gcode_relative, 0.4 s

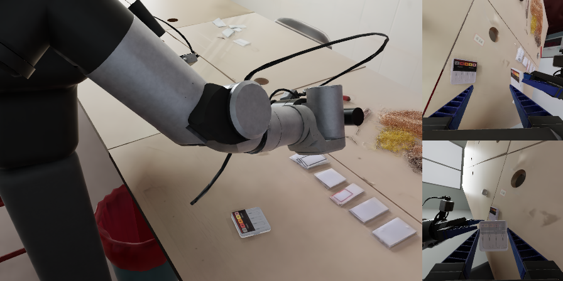R 403 -14 92, -4 88 -47, 31 -44 -84, 64. L 349 78 87, 50 -42 -76, 33 -71 62, 86. Camera -47 -659 623, 40 69 -60, 87 -50 0

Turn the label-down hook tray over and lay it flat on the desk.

T1 G91 G1 X-14.5 Y3.7 Z16.6 A9.6 B19.9 C-16.6 S52.0
T2 G91 G1 X-3.7 Y-24.2 Z32.3 A-28.3 B2.8 C1.8 S87.0
